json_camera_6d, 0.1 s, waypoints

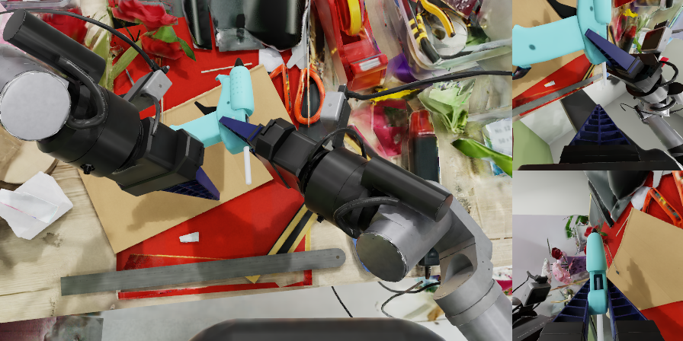R -34 -60 909, -71 -50 50, 32 41 86, 26. L -52 28 831, 64 34 69, 76 -24 -60, 0. Camera 1009, 0 -16 -99
{"right": {"position": [-0.034, -0.060, 0.909], "rotation": [0.633, -0.763, 0.129, 0.316, 0.407, 0.857], "gripper": 0.026}, "left": {"position": [-0.052, 0.028, 0.831], "rotation": [0.036, -0.911, 0.411, 0.765, -0.240, -0.598], "gripper": 0.000}}

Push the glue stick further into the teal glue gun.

{"right": {"position": [-0.035, -0.060, 0.909], "rotation": [0.633, -0.763, 0.130, 0.314, 0.406, 0.858], "gripper": 0.006}, "left": {"position": [-0.027, 0.033, 0.841], "rotation": [-0.079, -0.899, 0.431, 0.721, -0.350, -0.598], "gripper": 0.000}}
